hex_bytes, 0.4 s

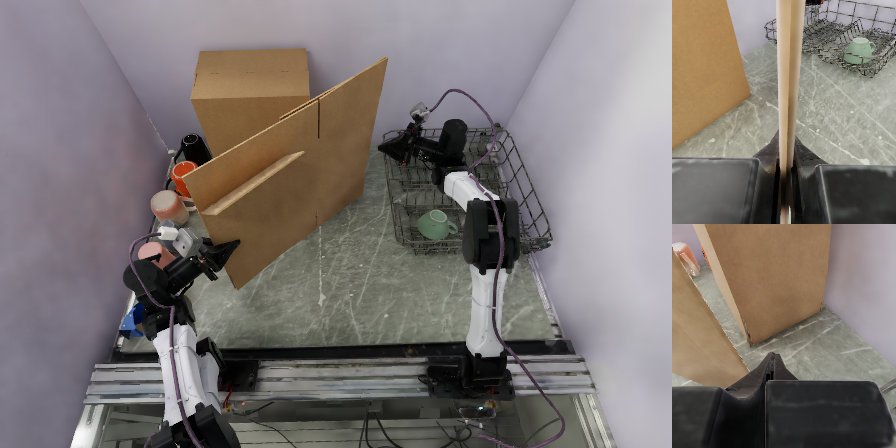R 131 747 752, -90 0 43, 43 10 90, 0. L -226 707 420, 72 -7 69, 69 7 -72, 3. Camera 956, 0 83 55, 100 0 0

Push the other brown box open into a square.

7C882088882D7ED789FFF7EC7FE8018108117F6FFF
